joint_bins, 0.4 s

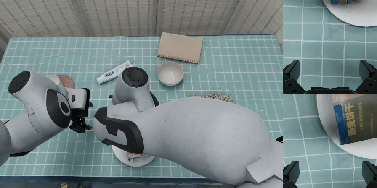R joints 14 24 22 -127 9 157 70, 452 112 77, -2 25 -97, -100 -1 2, 82. L joints -21 2 21 -151 -36 151 72, 427 223 102, 4 -28 -96, -99 -10 -2, 81. Camera 213 -20 855, 40 6 -92, 9 -100 -3

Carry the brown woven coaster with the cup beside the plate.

163 146 105 169 107 108 179 255 141 144 137 153 141 111 148 255
